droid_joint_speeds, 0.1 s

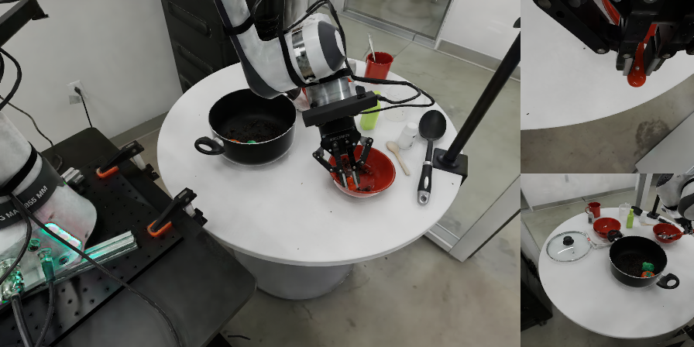R joints -6 47 -13 -109 -51 135 -11, 483 -304 109, -30 -62 -72, 67 -68 30, 16. Camera 65 -463 625, 45 47 -76, 69 -72 -4

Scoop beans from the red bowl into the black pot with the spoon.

[-0.44, -0.07, 0.24, -0.04, 0.30, 0.25, -0.51, 1.00]
